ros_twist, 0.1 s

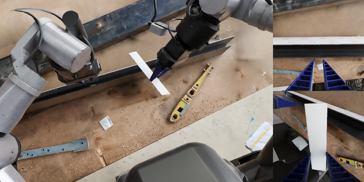R 332 -124 174, -18 68 -71, 18 -69 -70, 40. L 417 81 132, 0 0 -100, -10 -100 0, 23. Camera 189 -1 891, 17 -7 -98, -38 -92 0

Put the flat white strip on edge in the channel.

right_twist: {linear: {x: 0.000, y: 0.000, z: 0.000}, angular: {x: 0.00, y: 0.00, z: 0.00}}
right_gripper: {position: 0.000}
left_twist: {linear: {x: -0.110, y: -0.256, z: 0.002}, angular: {x: -1.13, y: 0.55, z: 0.09}}
left_gripper: {position: 0.022}
